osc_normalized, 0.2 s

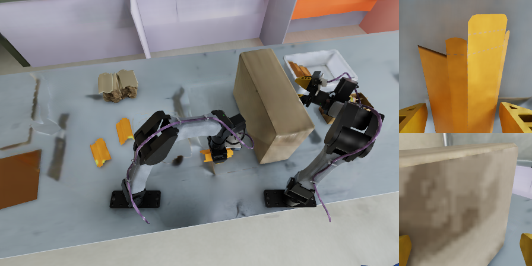R 413 -348 206, 56 82 -5, 82 -56 -3, 93. L 190 -22 45, 0 1 -100, -98 -21 0, 58. Camera -189 40 879, 50 1 -87, 0 -100 -1

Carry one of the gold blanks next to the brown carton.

[0.000, 0.000, 0.000, 0.000, 0.000, 0.000, -1.00, 0.000, -0.004, -0.036, -0.005, -0.003, -0.003, -0.24]
